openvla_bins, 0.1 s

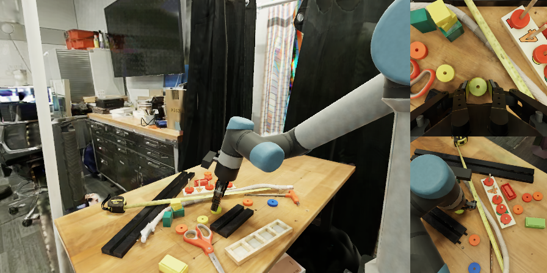R 38 227 728, -24 92 32, 28 -25 93, 36. Camera 437, -2 -97 -25

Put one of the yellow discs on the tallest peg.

128 127 128 127 128 127 137
